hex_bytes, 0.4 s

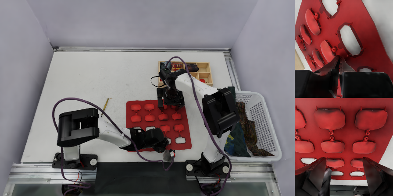R 125 880 453, -2 100 9, 100 1 8, 65. L 82 927 330, 65 70 30, -42 66 -62, 0. Camera 944, 1 86 51, 100 -1 0

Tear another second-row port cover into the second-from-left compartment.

6BA77B88B8067B37EC31C8047FF8037FA7FC805FFF
